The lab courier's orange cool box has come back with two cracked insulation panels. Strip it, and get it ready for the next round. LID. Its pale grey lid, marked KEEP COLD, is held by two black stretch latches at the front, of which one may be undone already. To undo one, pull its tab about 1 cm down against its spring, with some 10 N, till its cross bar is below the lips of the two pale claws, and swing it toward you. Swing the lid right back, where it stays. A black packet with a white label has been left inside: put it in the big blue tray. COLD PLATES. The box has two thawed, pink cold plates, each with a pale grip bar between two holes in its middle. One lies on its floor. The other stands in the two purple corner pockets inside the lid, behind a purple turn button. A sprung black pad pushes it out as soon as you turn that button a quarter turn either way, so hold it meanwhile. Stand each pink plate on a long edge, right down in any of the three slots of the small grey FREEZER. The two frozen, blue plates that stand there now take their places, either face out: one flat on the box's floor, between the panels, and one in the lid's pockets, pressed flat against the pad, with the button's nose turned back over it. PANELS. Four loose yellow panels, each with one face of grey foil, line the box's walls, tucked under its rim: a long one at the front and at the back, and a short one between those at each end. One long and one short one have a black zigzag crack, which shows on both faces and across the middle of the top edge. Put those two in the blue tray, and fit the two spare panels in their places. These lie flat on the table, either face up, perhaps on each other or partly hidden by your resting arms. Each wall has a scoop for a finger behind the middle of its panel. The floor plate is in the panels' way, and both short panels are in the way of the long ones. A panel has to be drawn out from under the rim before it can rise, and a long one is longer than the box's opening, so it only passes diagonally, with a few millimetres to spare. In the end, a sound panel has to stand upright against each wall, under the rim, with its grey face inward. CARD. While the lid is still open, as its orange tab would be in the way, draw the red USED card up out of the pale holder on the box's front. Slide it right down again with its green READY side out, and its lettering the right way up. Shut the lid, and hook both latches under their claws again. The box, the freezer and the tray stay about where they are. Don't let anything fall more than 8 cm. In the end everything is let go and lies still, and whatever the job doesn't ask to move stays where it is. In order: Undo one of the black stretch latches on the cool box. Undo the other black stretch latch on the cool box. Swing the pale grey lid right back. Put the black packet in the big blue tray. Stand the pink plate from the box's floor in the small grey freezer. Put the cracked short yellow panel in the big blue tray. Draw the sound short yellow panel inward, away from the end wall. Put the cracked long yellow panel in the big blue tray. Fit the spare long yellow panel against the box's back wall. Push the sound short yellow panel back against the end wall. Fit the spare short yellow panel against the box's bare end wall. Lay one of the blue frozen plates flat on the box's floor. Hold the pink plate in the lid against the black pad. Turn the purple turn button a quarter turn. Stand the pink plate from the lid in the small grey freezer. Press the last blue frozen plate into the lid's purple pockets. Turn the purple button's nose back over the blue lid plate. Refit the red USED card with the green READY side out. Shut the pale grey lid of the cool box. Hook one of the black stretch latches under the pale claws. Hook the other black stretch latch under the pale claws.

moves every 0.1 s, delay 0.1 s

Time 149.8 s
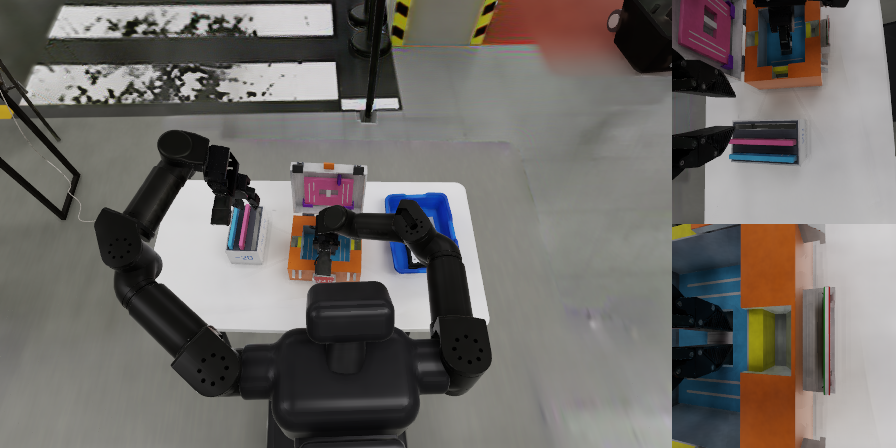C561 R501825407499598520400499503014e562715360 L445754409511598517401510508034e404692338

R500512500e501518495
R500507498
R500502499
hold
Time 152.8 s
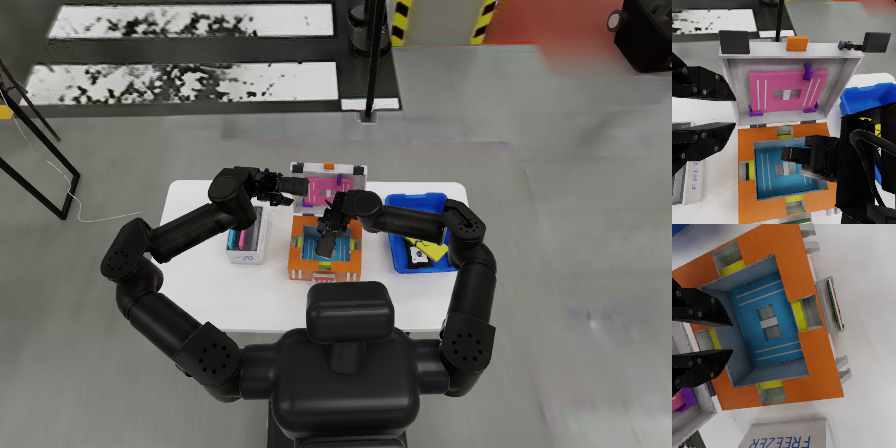C561 R502795410480595524409473530027e588714357 L476753420529586541494545411025e402704336

R497491503501524525500 L528500505498472487500
R498492503500524525500 L529500505498472487500
R497492502500524525500 L530497503498474484500
R499495500500514514500 L518501502498484491500
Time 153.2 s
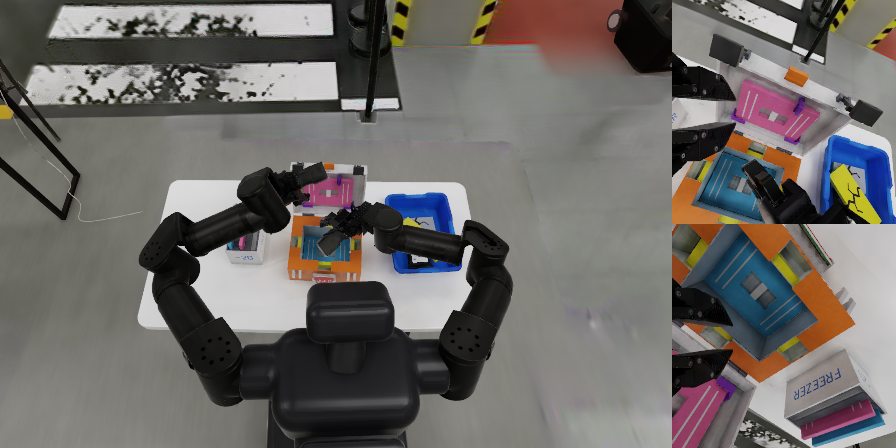C561 R501791413458582538442443558027e600723348 L487753423525582551537540416025e416713345

R498496499499513514500 L515496505498476490500e519479515
R498490507501521522500 L524492506497468486500e531494517
R500493505500524524500e505539470 L531492506496460482500e534502516
R498493503500524525500e498542468 L536491506495454479500e533506514
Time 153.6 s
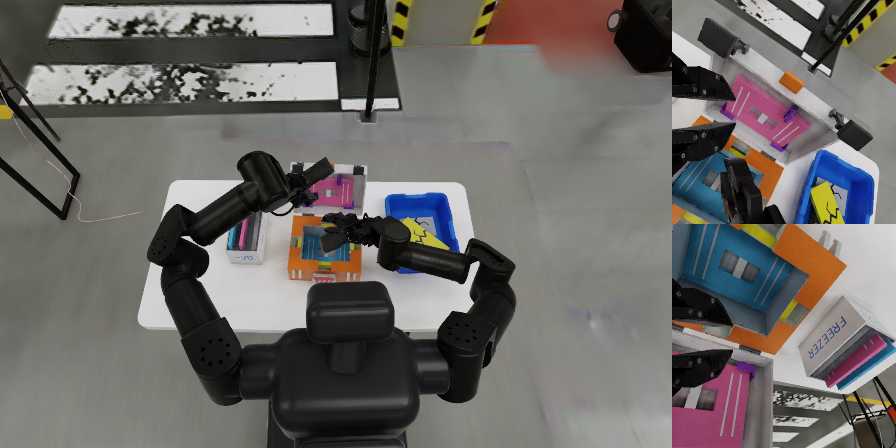C561 R501789416449568552477431568027e604734340 L492755425523580555555536425025e421711349

R498493504500525526500 L536491506493447477500e533511512
R500493504499524525500 L530495507490442477500e534515510
R500493505499524525500 L524502505487440478500e536519508
R501493506500525525500 L517514505486447482500e535518507
